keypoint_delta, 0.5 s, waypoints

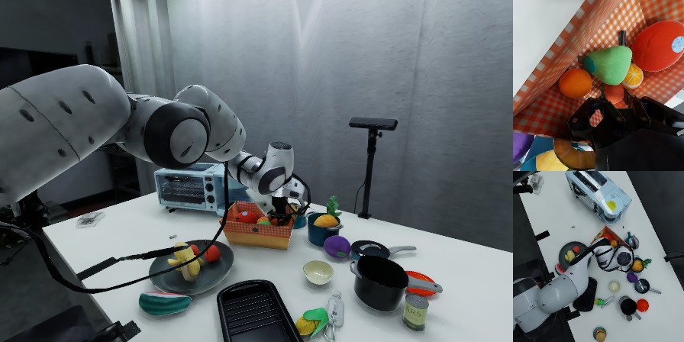R 55 459 880, -4 95 32, -48 -30 82, 44. Camera 499, -1 27 96, 100 5 0

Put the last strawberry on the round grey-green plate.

R503486500480487534519511467
